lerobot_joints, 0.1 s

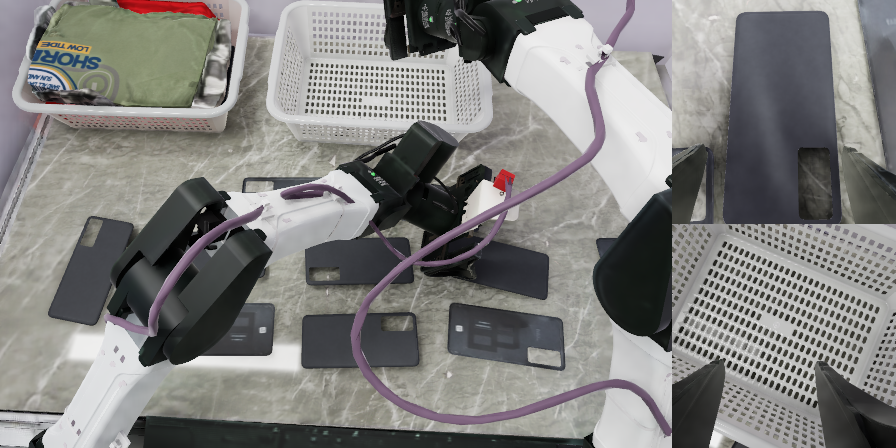R joints 22 122 115 -26 1 0, 555 -89 220, 79 31 -53, 36 -93 -1, 58. L joints -48 137 101 -6 46 35, 312 -194 45, -18 -86 -47, -97 23 -3, 85. Camera 9 12 702, 46 0 -89, 1 -100 0
{"right_j1.pos": 21.6, "right_j2.pos": 122.0, "right_j3.pos": 115.2, "right_j4.pos": -26.1, "right_j5.pos": 0.6, "right_j6.pos": 0.1, "right_grip.pos": 68, "left_j1.pos": -48.3, "left_j2.pos": 137.1, "left_j3.pos": 100.6, "left_j4.pos": -5.5, "left_j5.pos": 45.9, "left_j6.pos": 34.8, "left_grip.pos": 99}

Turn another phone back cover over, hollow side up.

{"right_j1.pos": 21.6, "right_j2.pos": 122.0, "right_j3.pos": 115.1, "right_j4.pos": -26.0, "right_j5.pos": 0.6, "right_j6.pos": 0.1, "right_grip.pos": 68, "left_j1.pos": -48.1, "left_j2.pos": 137.0, "left_j3.pos": 100.3, "left_j4.pos": -5.5, "left_j5.pos": 45.5, "left_j6.pos": 34.6, "left_grip.pos": 100}
